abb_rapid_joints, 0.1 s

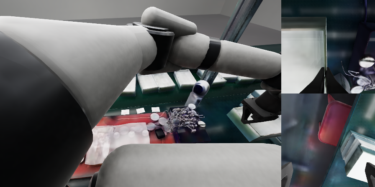R joints -116 111 -108 -70 -16 -72 -68, 111 -560 217, 0 0 -100, 91 42 0, 88. L joints -83 -23 -76 -88 -8 22 -83, 256 -312 179, 1 1 -100, -15 99 0, 2. Torso joints 538. Base. Camera 63 59 519, 70 1 -72, 0 -100 -1
T_ROB_R: MoveAbsJ [-116.2,110.7,-108.2,-70.1,-16.4,-72.4,-67.6], vmax, fine, tool0;
T_ROB_R: g_MoveTo 88.2;
T_ROB_L: MoveAbsJ [-82.9,-23.3,-76.3,-88.3,-7.8,21.6,-83.2], vmax, fine, tool0;
T_ROB_L: g_MoveTo 2.1;
Set_torso [537.8];
Set_base [0.0,0.0,0.0];

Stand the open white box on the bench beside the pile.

T_ROB_R: g_MoveTo 90.0;
T_ROB_L: MoveAbsJ [-77.4,-25.4,-82.6,-81.8,-10.2,19.4,-79.3], vmax, fine, tool0;
T_ROB_L: g_MoveTo 0.0;
